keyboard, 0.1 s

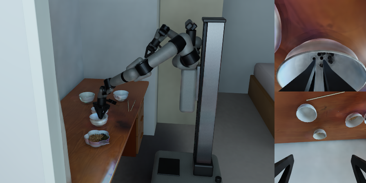R 66 475 2040, -56 83 0, -12 -8 -99, 89. L -233 798 1711, -9 99 -8, 69 1 -72, 11. Camera 845, 0 34 94, 100 0 0

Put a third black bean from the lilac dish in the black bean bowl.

L> r14 s13 q1
